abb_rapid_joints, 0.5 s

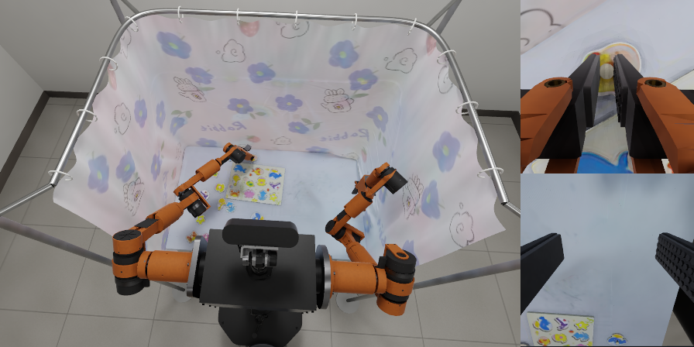R joints 134 -98 -59 -108 -40 138 39, 383 -405 223, 1 1 -100, -100 -1 -1, 72. L joints -130 -101 137 -38 -21 46 -4, 706 98 31, 39 -27 -88, -56 -83 1, 11. Camera -117 -9 1438, 45 3 -89, 6 -100 0
T_ROB_R: MoveAbsJ [134.1,-97.6,-59.4,-107.7,-39.6,138.0,39.3], vmax, fine, tool0;
T_ROB_R: g_MoveTo 72.2;
T_ROB_L: MoveAbsJ [-129.9,-100.7,136.8,-37.7,-20.9,46.3,-4.1], vmax, fine, tool0;
T_ROB_L: g_MoveTo 11.2;

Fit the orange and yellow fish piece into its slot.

T_ROB_L: MoveAbsJ [-123.5,-94.6,140.8,-61.4,-20.1,57.9,-4.7], vmax, fine, tool0;
T_ROB_L: g_MoveTo 0.0;
